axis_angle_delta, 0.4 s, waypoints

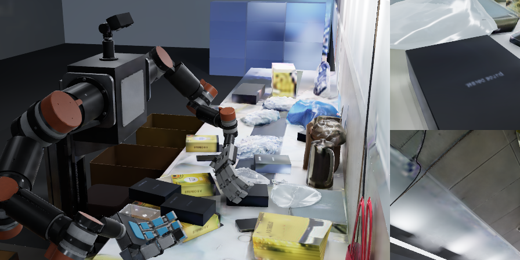R 420 -534 242, 81 34 47, 28 -94 19, 140, tips -102 -35 149, -164 -201 127, -133 -217 126, -105 -236 123. L 479 203 50, 76 14 -64, 35 -91 22, 104, tips -102 40 146, -141 181 139, -107 189 141, -61 175 139. Camera 777 -1697 908, -24 92 -30, 97 25 0

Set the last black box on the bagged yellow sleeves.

right position: 0.0 0.0 0.0; rotation: -0.33 0.60 -0.73 0.2; gripper: 14.2; thumb: 0.2 -0.1 0.0; index: 0.0 0.0 0.0; middle: 0.1 0.1 0.1; ring: 0.0 0.0 0.0
left position: -0.2 -2.1 0.6; rotation: -0.21 0.93 0.31 4.9; gripper: 10.1; thumb: 0.0 0.0 0.0; index: 0.1 -0.2 0.1; middle: -0.1 0.1 0.0; ring: 0.0 -0.1 0.0
